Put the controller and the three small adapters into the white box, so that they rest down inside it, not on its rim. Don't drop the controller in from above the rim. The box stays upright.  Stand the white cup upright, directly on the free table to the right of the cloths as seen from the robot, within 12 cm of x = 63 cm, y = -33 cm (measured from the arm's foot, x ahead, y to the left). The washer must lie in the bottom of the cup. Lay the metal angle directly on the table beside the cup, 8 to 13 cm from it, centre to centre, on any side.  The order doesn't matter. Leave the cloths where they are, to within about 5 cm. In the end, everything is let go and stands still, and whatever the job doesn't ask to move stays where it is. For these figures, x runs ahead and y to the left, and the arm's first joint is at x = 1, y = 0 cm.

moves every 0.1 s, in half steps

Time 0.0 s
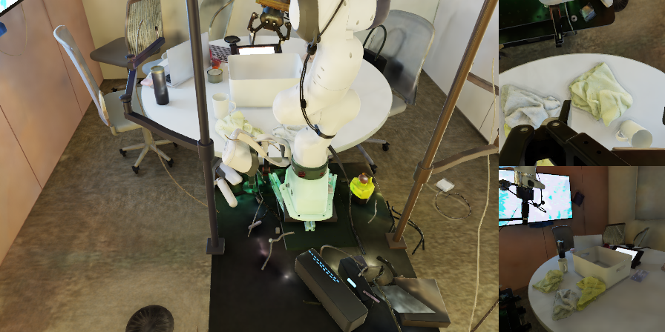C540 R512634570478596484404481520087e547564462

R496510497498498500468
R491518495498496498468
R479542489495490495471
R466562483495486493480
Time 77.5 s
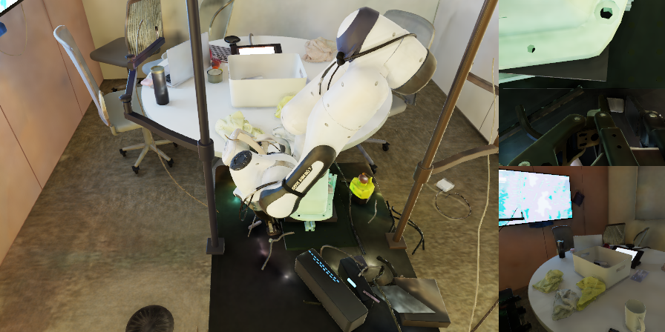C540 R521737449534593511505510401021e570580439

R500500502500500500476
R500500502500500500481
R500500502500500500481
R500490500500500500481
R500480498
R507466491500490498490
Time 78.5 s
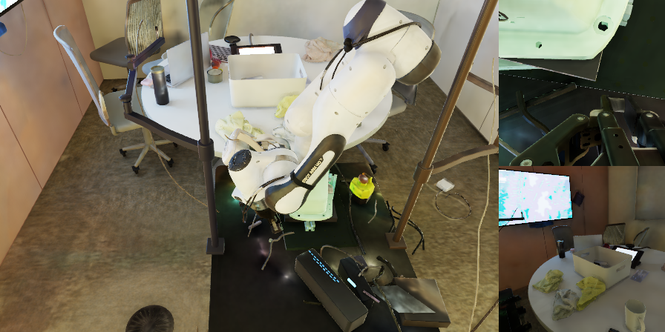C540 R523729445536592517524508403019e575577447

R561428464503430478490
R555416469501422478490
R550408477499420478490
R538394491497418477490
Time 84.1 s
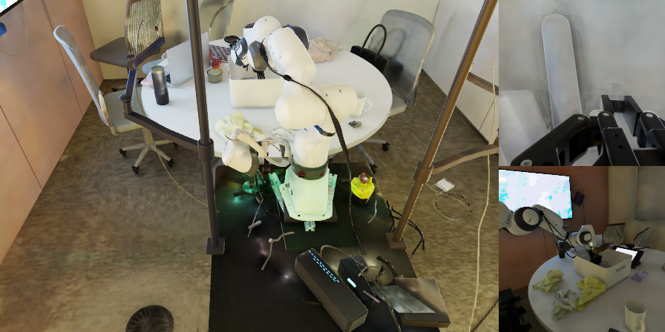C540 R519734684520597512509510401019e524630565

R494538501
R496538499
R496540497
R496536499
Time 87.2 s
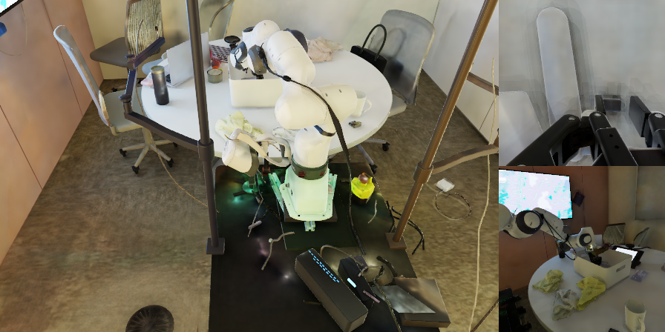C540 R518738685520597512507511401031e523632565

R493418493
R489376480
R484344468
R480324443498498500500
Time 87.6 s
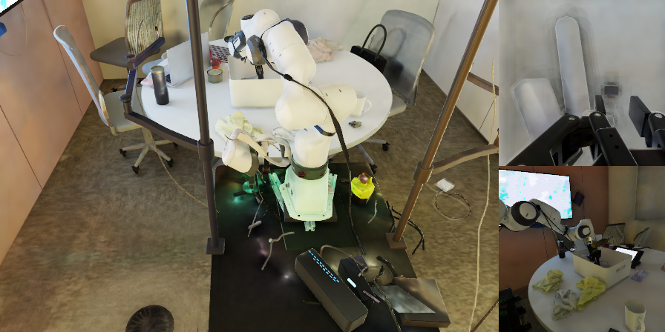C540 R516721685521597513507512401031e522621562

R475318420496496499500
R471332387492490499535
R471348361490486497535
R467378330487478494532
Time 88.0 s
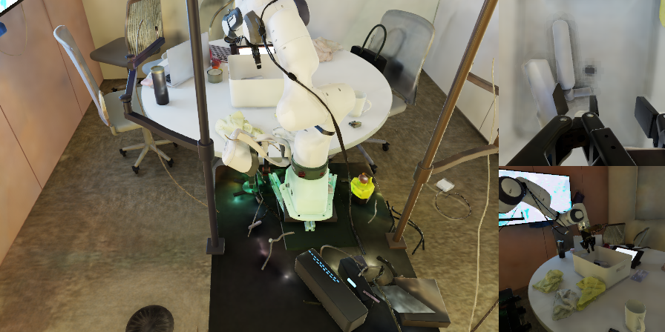C540 R511695673522597512511510401046e520599551

R466402308483472494524
R463430287481468493515e535352361
R464450277479462493506e548368359
R462462273479460493500
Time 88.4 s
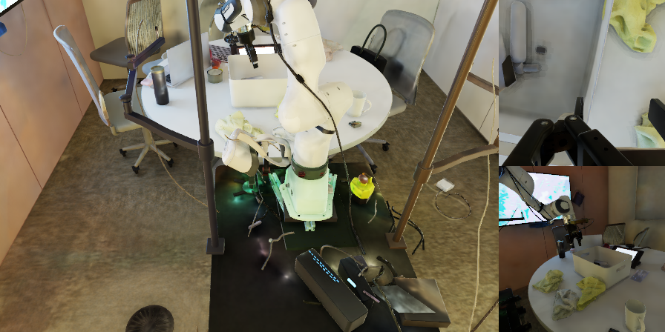C540 R505684645527596506525499403065e522580534

R460464273481460493500
R460464275481458493500
R460462278483458494500
R463458283485458494500
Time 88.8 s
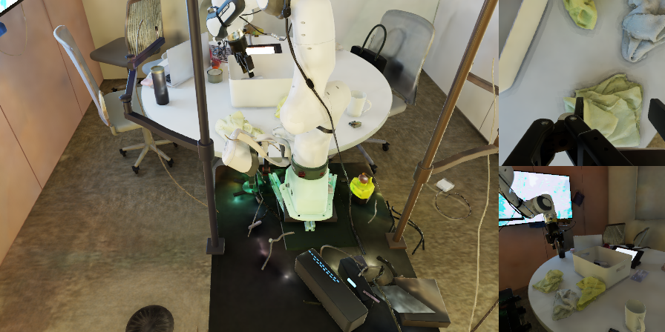C540 R498680612532595500542485411065e530568516

R467456287487456494500
R474456293489454494500
R478454295491452495500
R485454298493448493500
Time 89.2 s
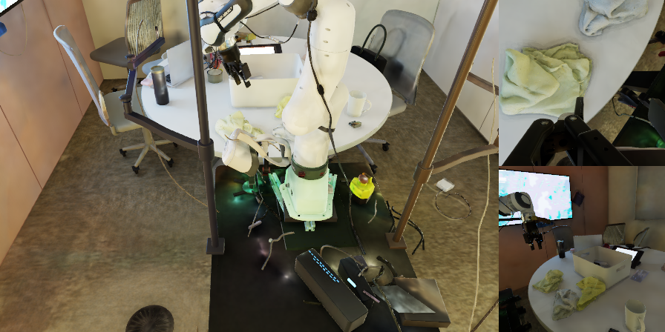C540 R494675579538593499559475423065e541562499

R491452299495444493500
R499450300497438495500
R507448303499434496500
R519448305502430498500e659536368
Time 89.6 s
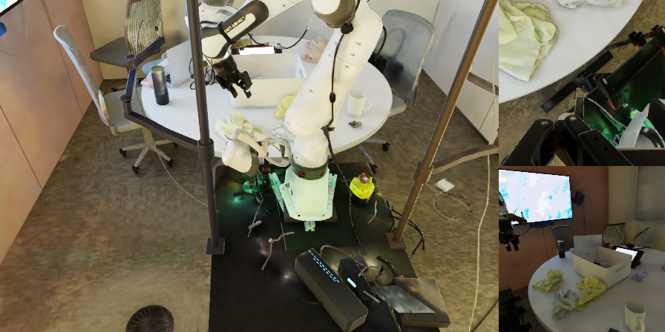C540 R494670548543590508577468444065e557562483

R525448306506426499500e678558379
R535448305508422503500
R545448306510418503500
R553456307513416506500
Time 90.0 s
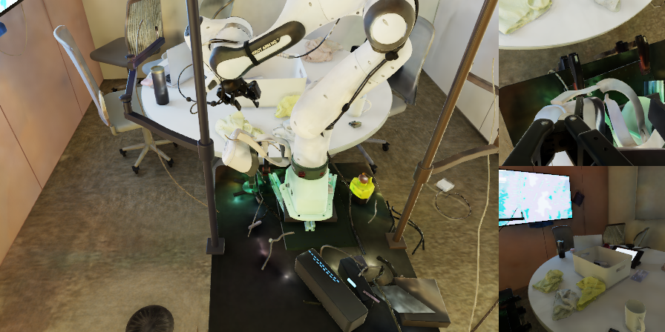C540 R500664519542586528590465475065e581570472

R555462308515414508500
R552484311517420508500
R550502313519424509500
R540532328519440509500
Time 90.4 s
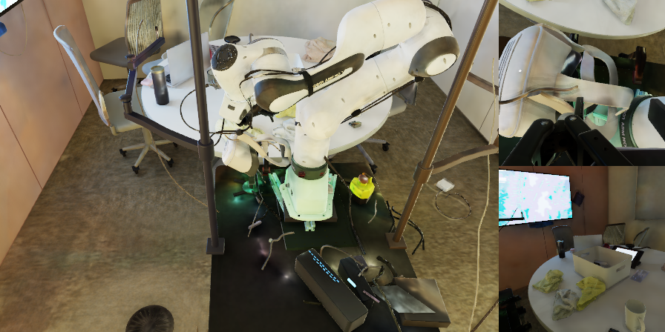C540 R509662492525582551594466508065e606586478

R530554339521456507500
R520582353523476507500
R513606362524490505500
R500638365519498507500
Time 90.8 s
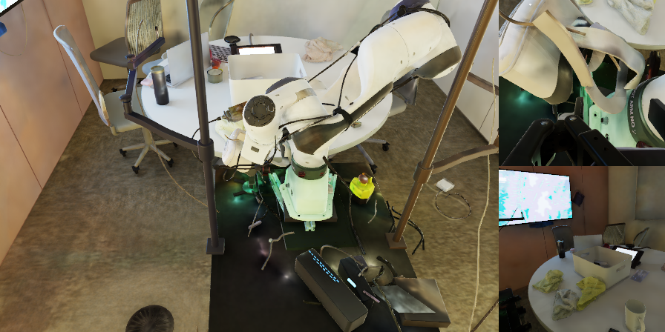C540 R513671477512575565594471517065e609589482

R495664362515500506500
R488672365503494506500
R488676369494488503500
R489670377481480504500
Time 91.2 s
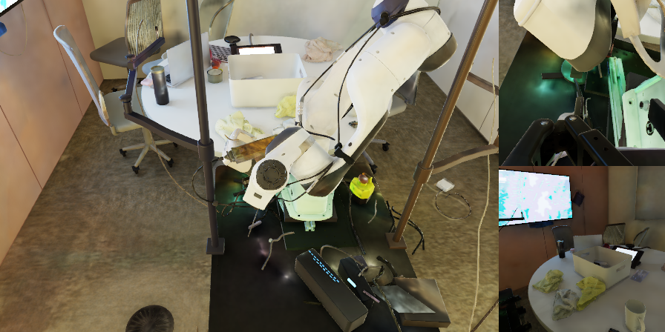C540 R509696466499567574596479520065e592578466

R487662387473474504500
R481644401469466506500
R477628414469462508500
R479606431471464506500
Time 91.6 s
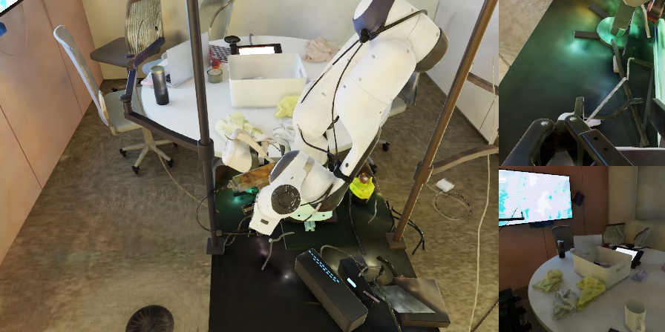C540 R505716458484573566592487537065e581576454

R482588439473468506500
R488564442477476505500
R492548442479482503500
R496532443482488502500
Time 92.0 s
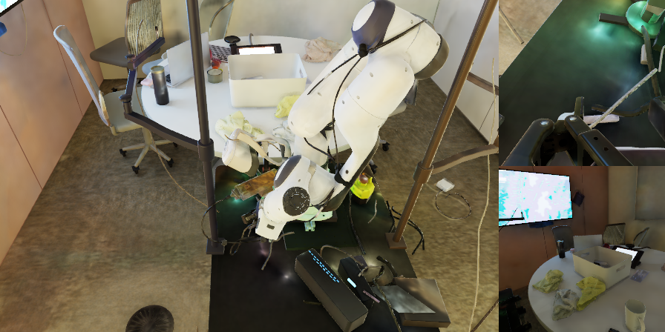C540 R503724458475576560587491548065e580578449

R500522441484492500500
R502516442484496498500
R504512442486498498500
R504512442486498498500
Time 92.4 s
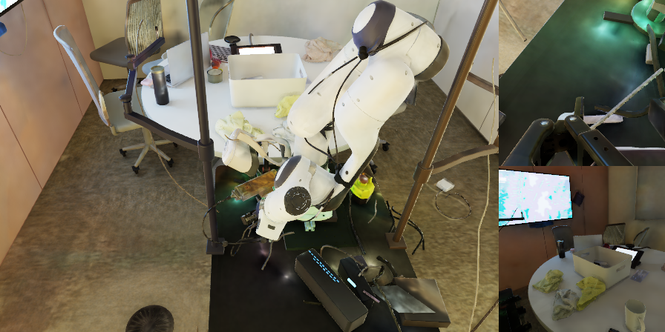C540 R502726458473576559586493550065e580578448

R504512442486498498500
R507510448488498498500
R509508461490500497500
R509506477494502497500e483490504
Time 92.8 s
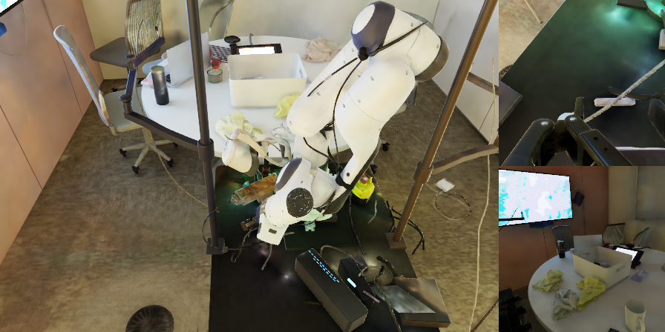C540 R501727451471579555585495552065e579578448

R509504491496504497500
R508502499
R504500503
R501498504
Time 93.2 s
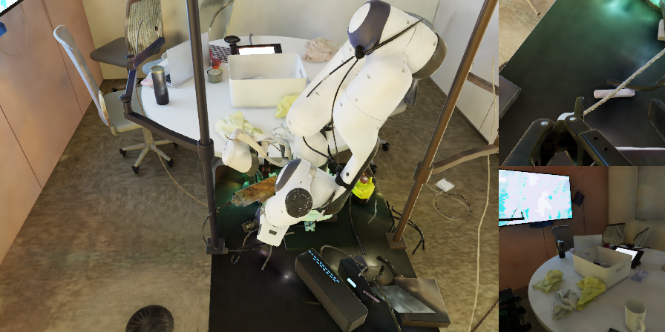C540 R503727450473580554586495550065e577578448

R499498506
R497498506
R497498506
R497498506
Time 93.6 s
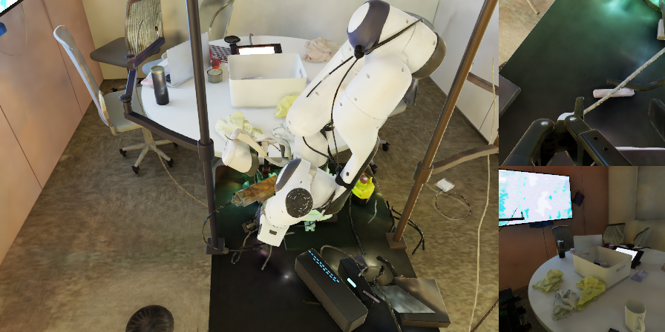C540 R503727450473580554586495550065e577577448

R497498506
R497498504
hold
hold
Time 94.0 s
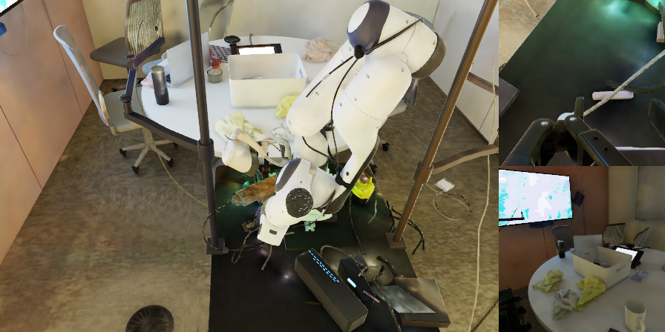C540 R503727451473580554586495551065e577577448

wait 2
R499506504500498500500
R499514510
R498524518498496500500
R497534524
R493540525
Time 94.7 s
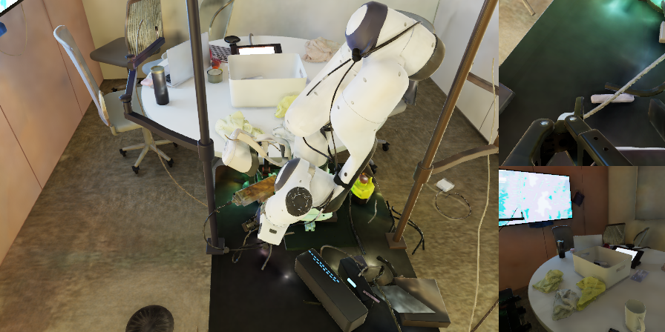C540 R503730453473580553586495552065e576578446

R490540527
R487534522
R485528518
R486524514
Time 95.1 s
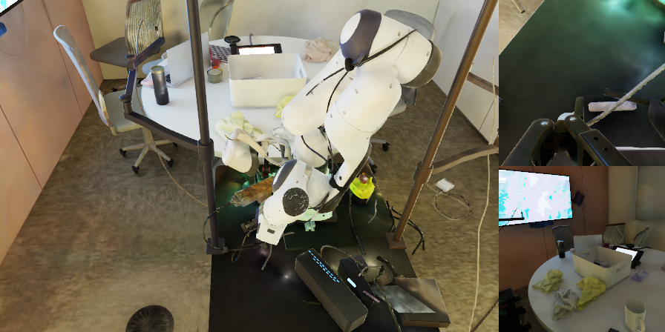C540 R502734456473581553586495551065e572580441

R488520511
R491516507
R493512505
R494510503
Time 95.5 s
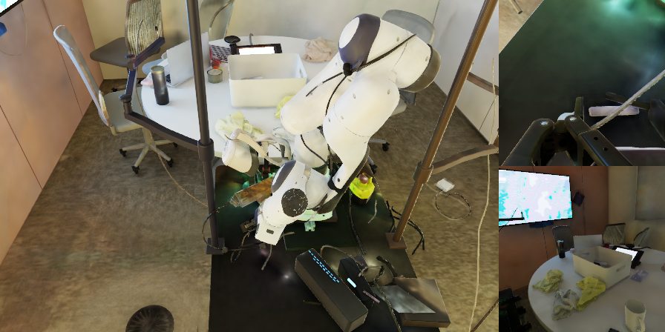C540 R501735457473580553586495551065e572581439

R494508501
R494508501
R494508501
R494506501502496502460
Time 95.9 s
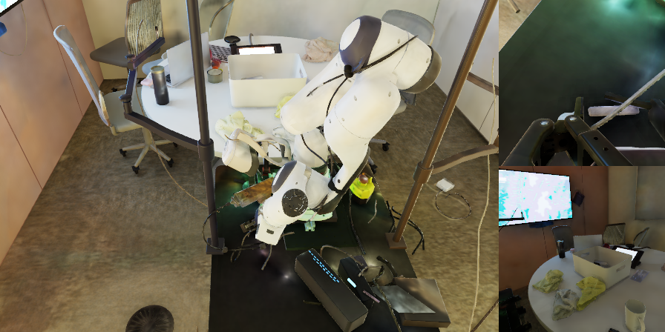C540 R501736457473580553586496551064e572582438

R494504499502496500460
R494502497502496500460
R497500495500498500460
R499500496500500500460
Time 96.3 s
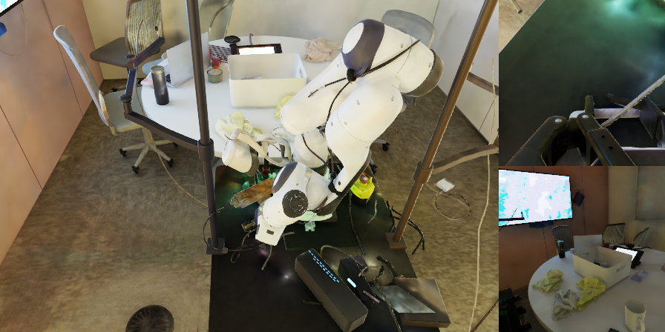C540 R501736458472580553585495552049e573583437

R499500496500500500460
R499500496500500500460
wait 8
R509494493
R516486488
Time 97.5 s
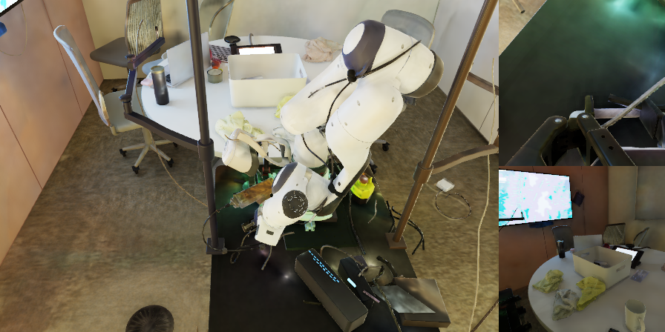C540 R500736457471580553585496553049e574583438

R530468476500504498490
R545450470500506498490
R551436469503518494490
R556430471505530493490
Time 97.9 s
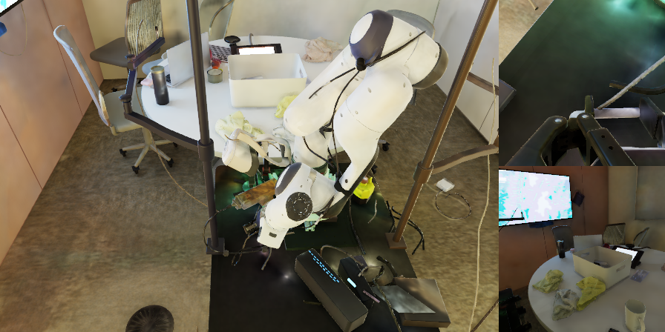C540 R503730451473579555586495551049e578580444

R556410471508546487490
R555390469510558483490
R552362477511560479490
R552344487509558477490
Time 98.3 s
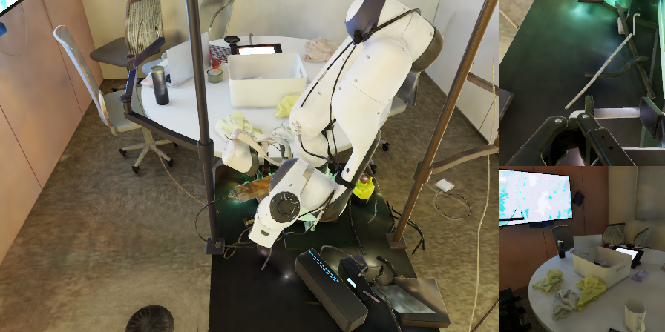C540 R508714444493578562595487527049e576574454

R548334517507544477490
R547336543507532479490
R535336582505510480490
R523334610500494482490
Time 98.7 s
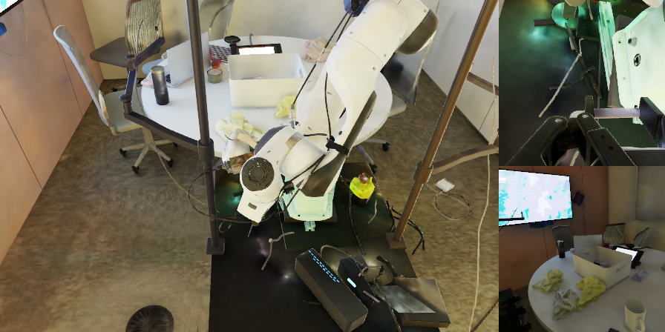C540 R514690446515578561596473511049e580570469

R510340637496484487490
R499350657491482491490
R489376680487492494490
R483400696482504496490
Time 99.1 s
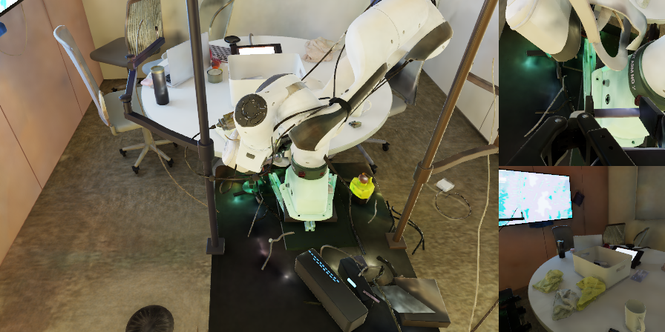C540 R512666463517581556593468518049e598578482

R473434710478526497490
R468460720476542497490e532532486
R461490723474558496490e477484448
R456510718473570494490
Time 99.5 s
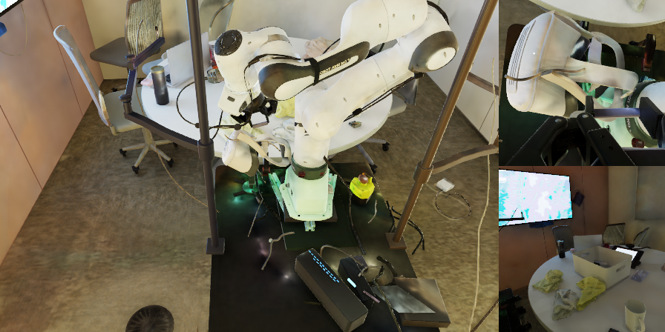C540 R505657492524589540596473504049e604584482

R452532705473576494490
R449544697473578492490
R453550697477580491490
R456554704477580489490
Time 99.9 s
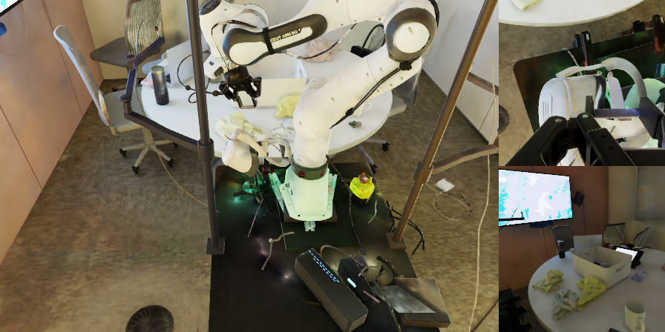C540 R497659520529595515593476472049e589574474

R471556714484576488490
R484560720487574488490
R500562722496570487490
R512562722500566488490
